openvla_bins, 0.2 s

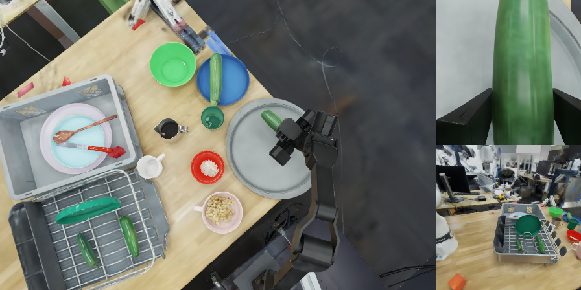R 220 -44 1005, -28 -31 91, 66 -75 -5, 42. Camera 1054, 0 -12 -99

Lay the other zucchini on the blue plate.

128 127 126 129 128 128 111
